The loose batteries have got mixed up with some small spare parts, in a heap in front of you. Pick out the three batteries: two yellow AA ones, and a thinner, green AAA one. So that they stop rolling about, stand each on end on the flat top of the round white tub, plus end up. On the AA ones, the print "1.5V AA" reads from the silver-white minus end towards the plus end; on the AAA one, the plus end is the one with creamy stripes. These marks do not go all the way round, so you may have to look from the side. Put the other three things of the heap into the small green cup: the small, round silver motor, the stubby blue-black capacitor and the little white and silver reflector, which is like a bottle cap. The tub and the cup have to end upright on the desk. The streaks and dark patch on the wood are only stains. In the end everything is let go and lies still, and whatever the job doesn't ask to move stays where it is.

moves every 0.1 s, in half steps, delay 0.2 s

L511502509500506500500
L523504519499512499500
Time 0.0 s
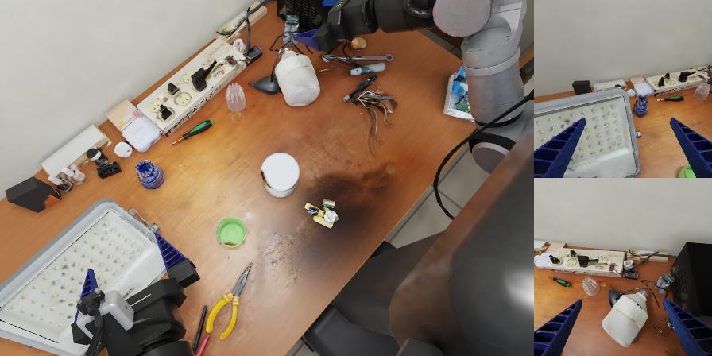C570 R521620376431556545556502583104e606618313 L448622266451526583586500551103e519577158

L544508530496520498500
L557510538494526497500
L554510535494524497500
L554512532494522497500
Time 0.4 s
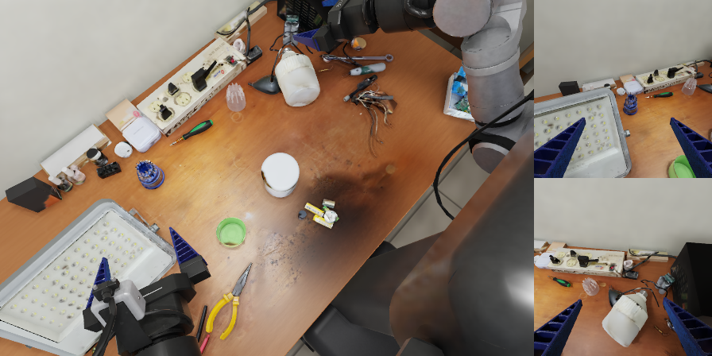C570 R521620376431556545556502583104e606618313 L454623270460528587591501542103e514574158

L562514532492524497500
L568514535490526498500
L568518532487524498500
L568520530486522497500
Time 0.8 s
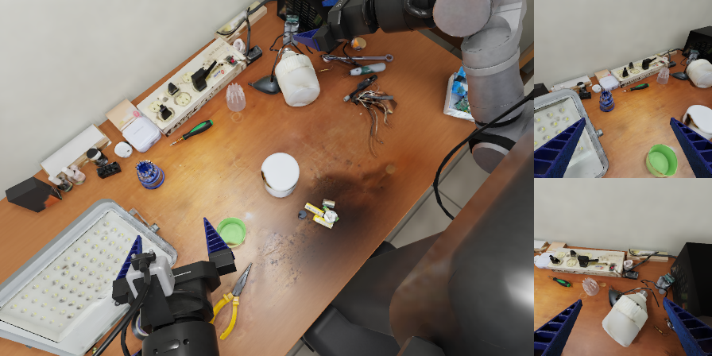C570 R521620376431556545556502583104e606618313 L466626277476534591597500526103e505569159

L568518530486522497500
L540508520490514498500
L542510519489514500500
L556520522483516499500
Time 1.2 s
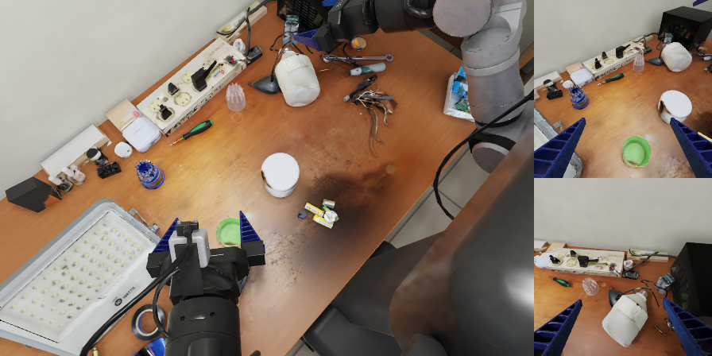C570 R521620376431556545556502583104e606618313 L479630282490543590599500511103e497568162

L565520527482518498500
L565520527480518499460
L565522527477518502460
L561518525480516499460
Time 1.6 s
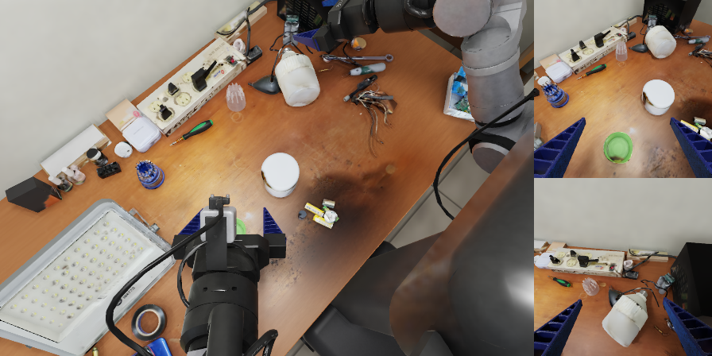C570 R521620376431556545556502583104e606618313 L489635286499554584600500501097e491571167

L561520525479514501464
L563526524474514502476
L556516525480512502490
L553518522479512503500
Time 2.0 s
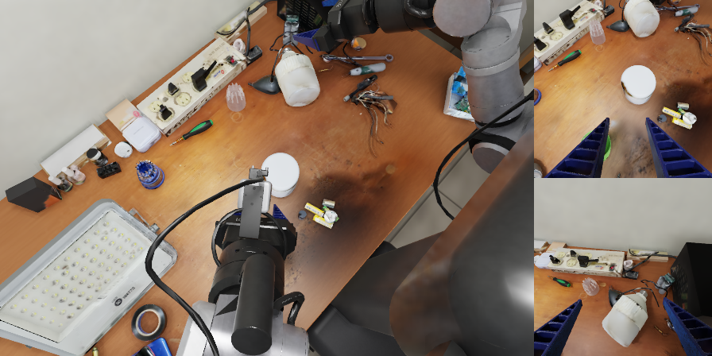C570 R521620376431556545556502583104e606618313 L501641290507569572600500491041e486581177

L560526521472512505500
L547518519479510503500
L545522519477508505500
L552534515469508507500
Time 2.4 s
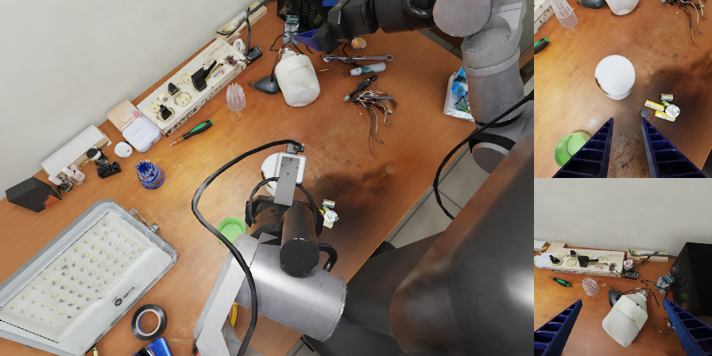C570 R521620376431556545556502583104e606618313 L512646294510581558599500483036e483595195

L540518517480508505500
L536522513476506506500
L548536510464504508500
L557536518464506508500
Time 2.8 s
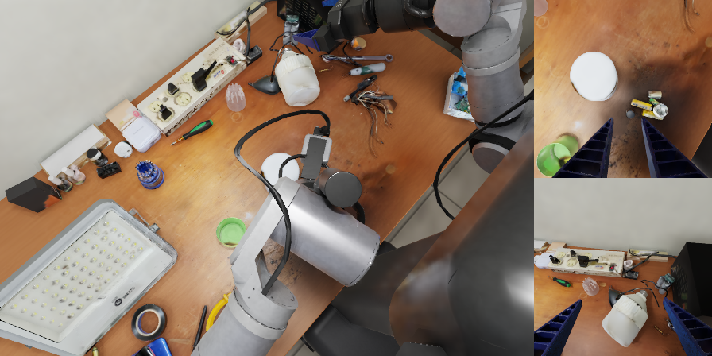C570 R521620376431556545556502583104e606618313 L521651296509590542598500479036e484603216

L542534513469506507500e511484618
L529524508476504506500e495470589
L517520509481504509500
L520520506484502506500
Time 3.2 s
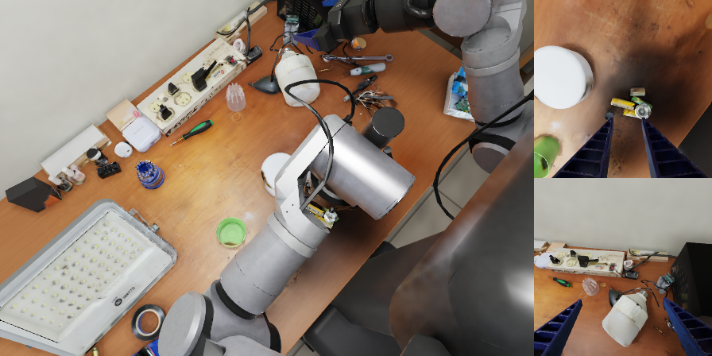C570 R521620376431556545556502583104e606618313 L531658298506598519597499476036e489605239

L517518503486500505500e505478550
L513514502487500504500e494470546
L507510505490502504500
L507508502494502503500
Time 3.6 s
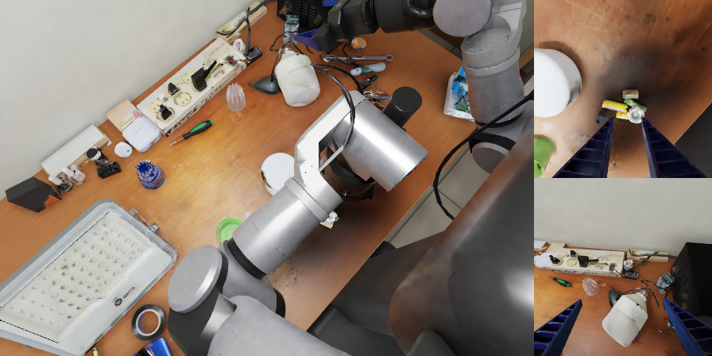C570 R521620376431556545556502583104e606618313 L535662299503600508597499475036e491601250

L507508502496502501500e493476525
L507510502494502503500e489468532
L498512504493500504500
L504510502
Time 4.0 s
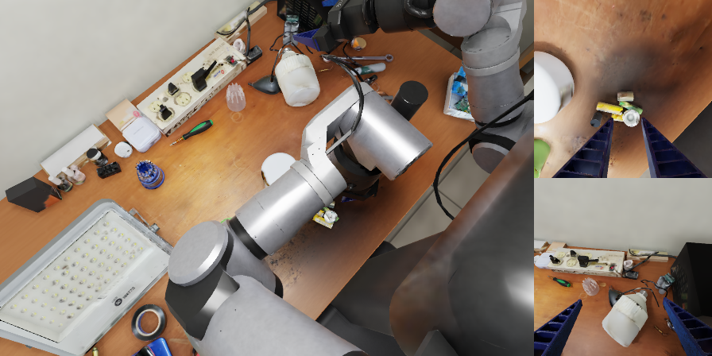C570 R521620376431556545556502583104e606618313 L537663300502600503597499474036e491598256

L503504500
Le492484512
Le492484512
L496500501
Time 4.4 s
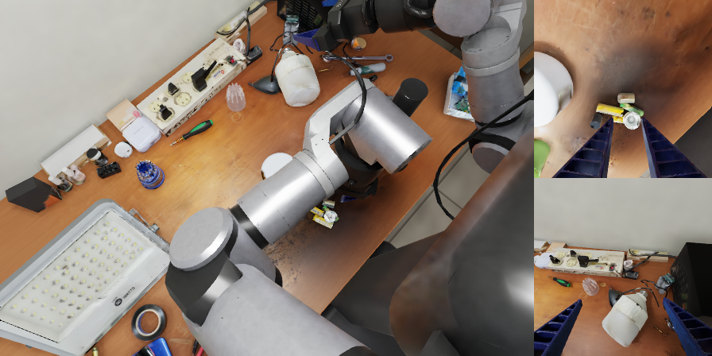C570 R521620376431556545556502583104e606618313 L537665300501600500597499475036e491596259

hold
hold
hold
L501530501500498500500
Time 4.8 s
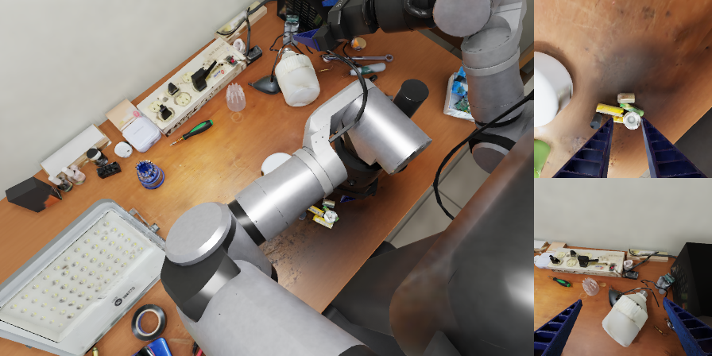C570 R521620376431556545556502583104e606618313 L537665300500600500597500475036e490594259

L500560500500494500500
L499562496499494501500
L499544496e503496506
L500532500e498490510
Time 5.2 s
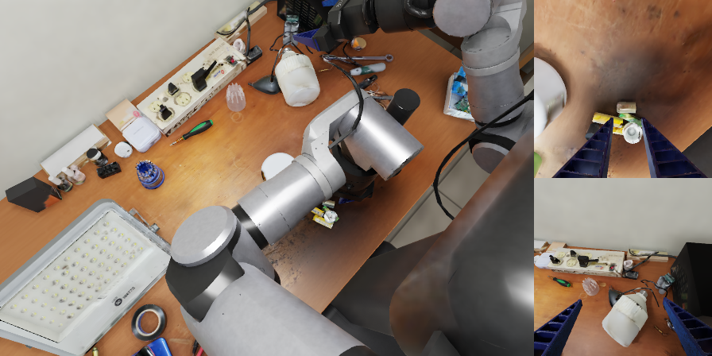C570 R521620376431556545556502583104e606618313 L537672300500600501597500477036e491596259

L493520501
L496514496
L501506499500500500494
L500502500500500500494
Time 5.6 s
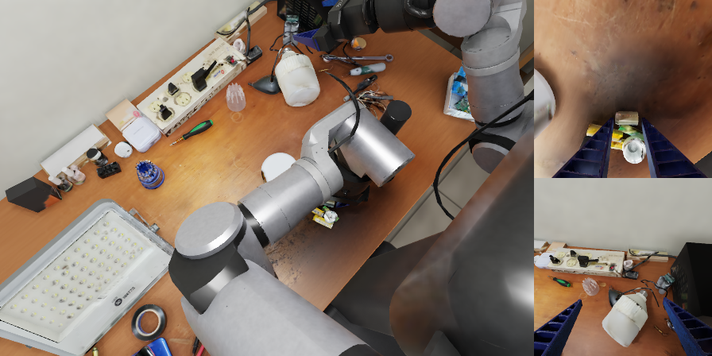C570 R521620376431556545556502583104e606618313 L537678300500600500597500478036e492596259

L500502500500500500488
L500502500500500500488
L500500500500500500488
L500500500500500500488
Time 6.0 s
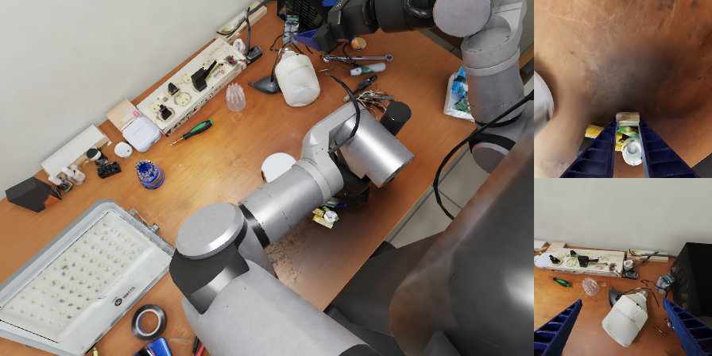C570 R521620376431556545556502583104e606618313 L537678300500600500597500478026e492596259

L500500500500500500494
L500500500500500500494
L497490500500500500494
L496478498500500500504
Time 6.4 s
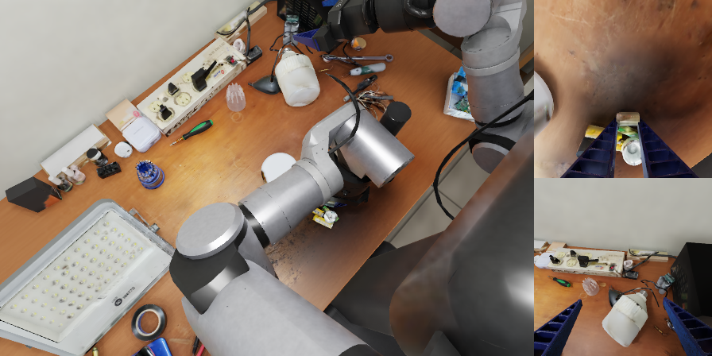C570 R521620376431556545556502583104e606618313 L537678300500600500597500478025e491596259

L472454493504504499500
L452436487509506498500
L440442485510506499500e431456463
L444456484509508498500e438458459
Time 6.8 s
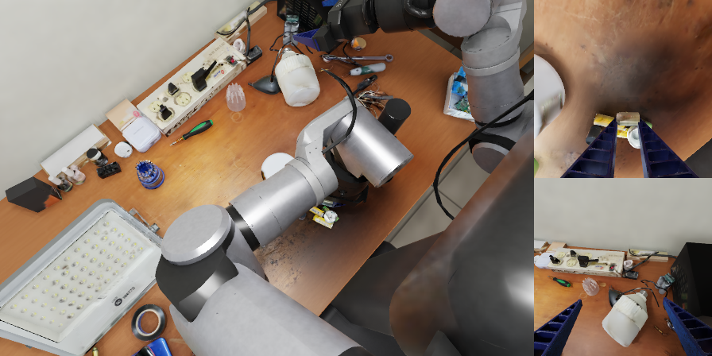C570 R521620376431556545556502583104e606618313 L533672299501600502597500476025e487593257

L438464483509508498500
L459474488506504497500
L458482487506504497500
L446484482509506498500
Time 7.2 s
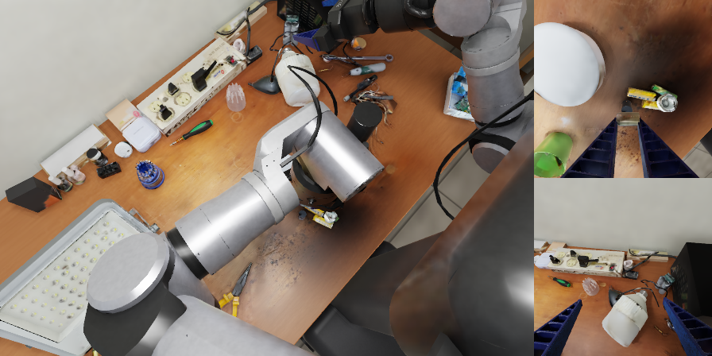C570 R521620376431556545556502583104e606618313 L521664295502600507596500471025e475585248

L430484477509504498500
L455486484506504497500
L454492485504504499500
L446496482507506496500
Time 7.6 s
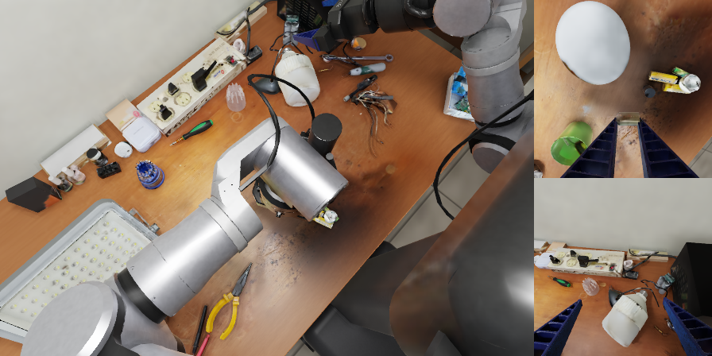C570 R521620376431556545556502583104e606618313 L510661292504599512595500468025e468580236

L429498476509504498500
L451496483504504499500
L460502486504502499500
L459506488506504497500
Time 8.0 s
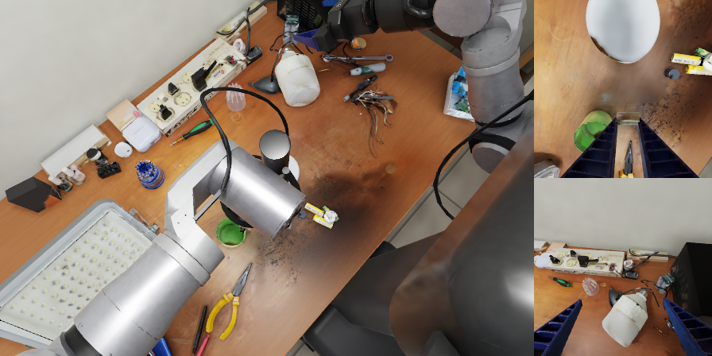C570 R521620376431556545556502583104e606618313 L499660288507598517593500464025e464574225

L455508484
L466504490504500499500
L472502493e501498472
L476502492501502499500
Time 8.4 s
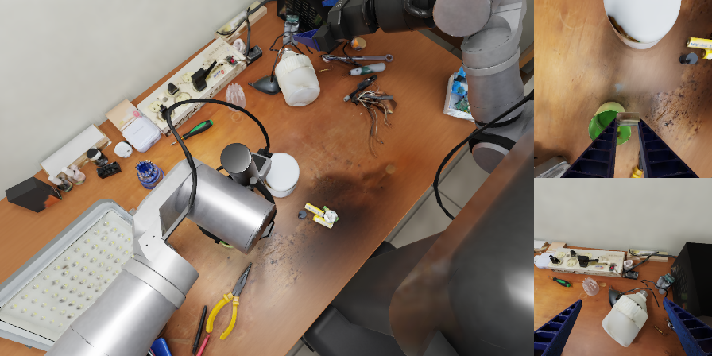C570 R521620376431556545556502583104e606618313 L491662286509598520592500461025e463571218

L487500495
L489502497
L489504497
L485504495503500500500
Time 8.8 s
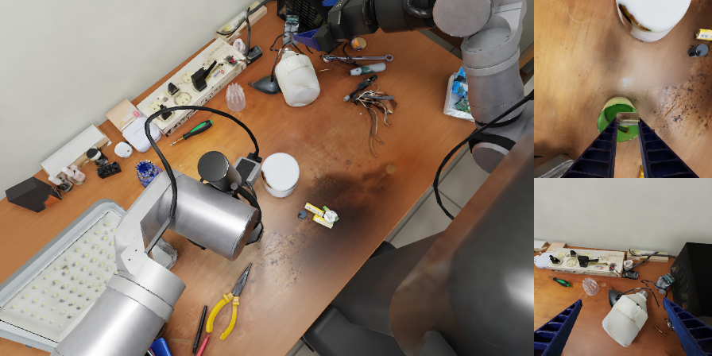C570 R521620376431556545556502583104e606618313 L488662285510597521592500460025e463571214

L485504495
L485504495
L490502498
L496500498
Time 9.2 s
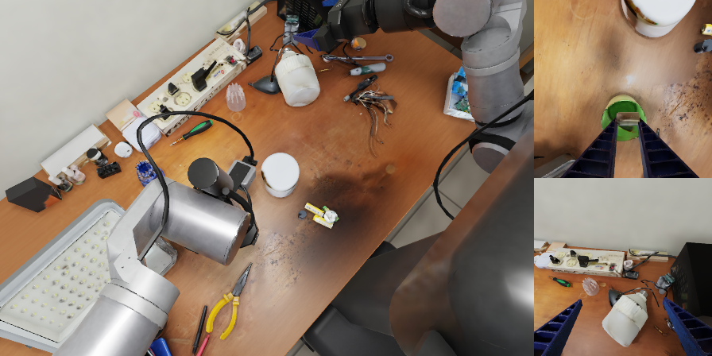C570 R521620376431556545556502583104e606618313 L485663284510597522591500459025e463570213

hold
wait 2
L497518500
L497536500
L500538497
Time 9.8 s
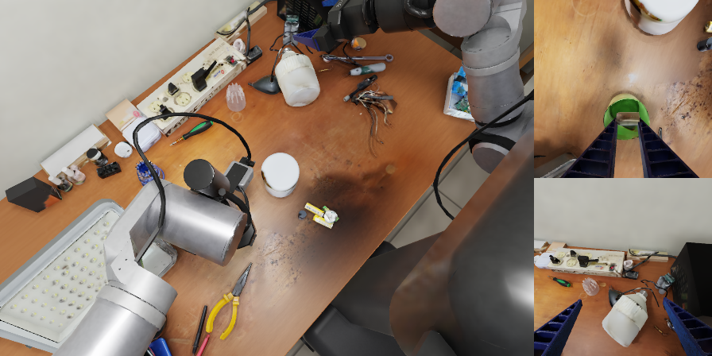C570 R521620376431556545556502583104e606618313 L484664284510597522592500460025e463570212

L501526499
L501514499500502500514
L501504499500502500506
hold
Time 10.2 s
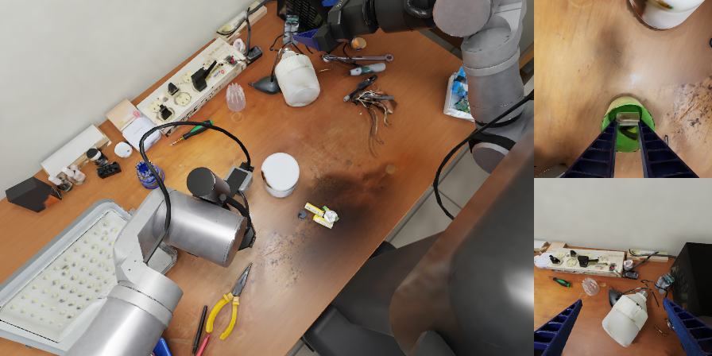C570 R521620376431556545556502583104e606618313 L484670284510597522591500460027e464573213

hold
hold
hold
hold
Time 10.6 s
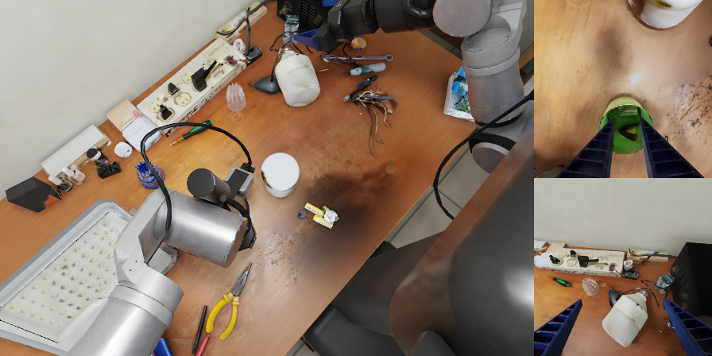C570 R521620376431556545556502583104e606618313 L484670284510597522591500459031e464574213

L500490500
L500480500
L518464508497500500500
L536454513494500503500
L560464521493502504495
L569480521491502505495
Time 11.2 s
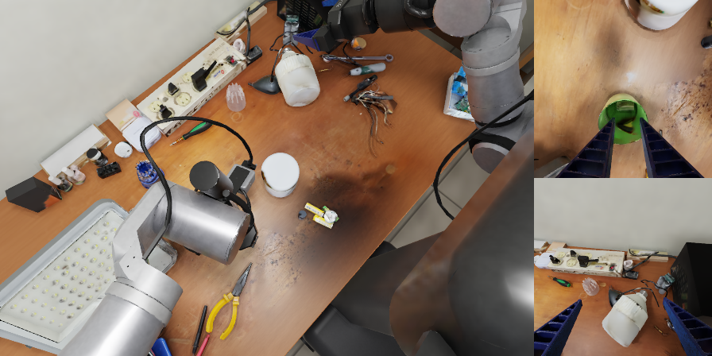C570 R521620376431556545556502583104e606618313 L486665283509598520592500460031e463572215

L574488521490502504500
L571498521490502504500
L570506520491502505500e528544569
L567512517490502504500e536544568
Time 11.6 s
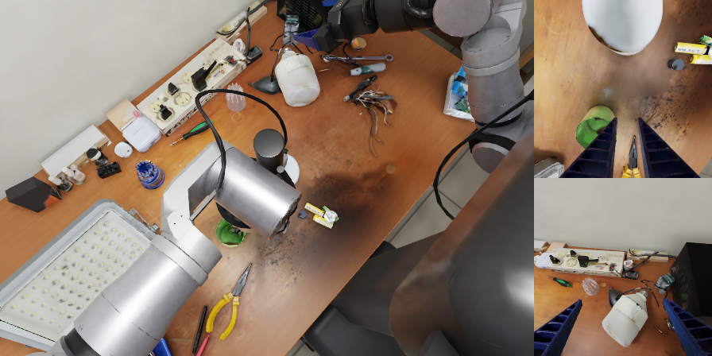C570 R521620376431556545556502583104e606618313 L500661287506599513592500460027e465577227

L546508512493500501500
L532514511494500503500
L532522511493500504500
L536522510494502503500
